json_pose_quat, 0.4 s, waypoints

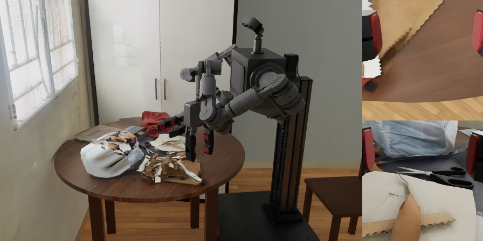R 450 -193 100, 86 48 -17, 49 -87 0, 106. L 294 102 77, -1 2 -100, -83 -56 -1, 106. Camera 561 1777 880, -10 -93 -34, -99 10 0
{"right": {"position": [0.450, -0.193, 0.100], "rotation": [0.163, -0.739, -0.191, -0.624], "gripper": 0.106}, "left": {"position": [0.294, 0.102, 0.077], "rotation": [0.009, -0.882, 0.470, 0.009], "gripper": 0.106}}

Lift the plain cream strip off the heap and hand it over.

{"right": {"position": [0.450, -0.195, 0.099], "rotation": [0.164, -0.740, -0.193, -0.623]}, "left": {"position": [0.400, 0.059, 0.145], "rotation": [-0.153, -0.926, 0.342, -0.039]}}
